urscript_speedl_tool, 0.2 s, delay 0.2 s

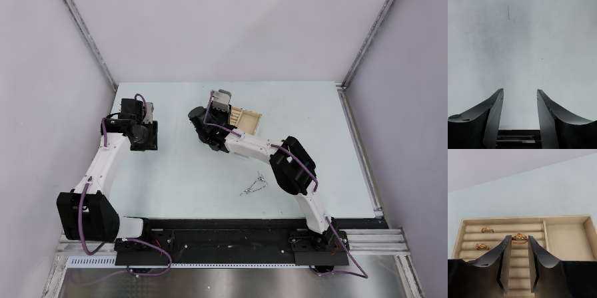R 3 768 630, 37 16 91, 93 0 -38, 20. L -276 787 480, 1 87 49, 100 -1 -1, 40. Camera 952, -1 86 51, 100 1 0

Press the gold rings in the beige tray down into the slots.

speedl(in_tool([-0.002, 0.000, -0.002, 0.00, 0.00, 0.00]), a=5) # right
rq_move(226) # right
speedl(in_tool([0.001, 0.005, 0.002, 0.00, 0.00, 0.00]), a=5) # left
rq_move(137) # left
